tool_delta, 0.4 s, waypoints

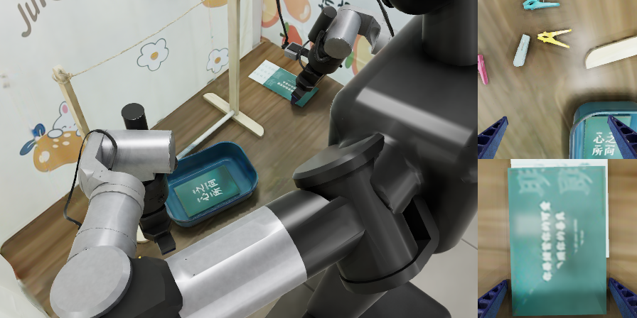R 189 917 837, -27 94 22, 62 0 79, 103. L -173 786 335, -8 100 -5, -48 0 88, 103. Camera 929, 0 84 54, 100 0 0

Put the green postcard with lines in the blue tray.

R500500500500499500497 L500500500500501500501
